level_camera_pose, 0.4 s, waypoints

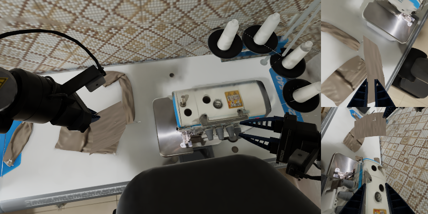R 212 519 123, -87 40 30, -10 -73 68, 31. L -172 530 161, 37 92 14, 64 -15 -75, 9. Camera 846, 0 94 33, 100 0 0
R553630281413540530490427568031 L457633290537592514564485425009

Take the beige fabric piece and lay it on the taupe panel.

R563640274413517547497404529032 L454639290543590508570472434000
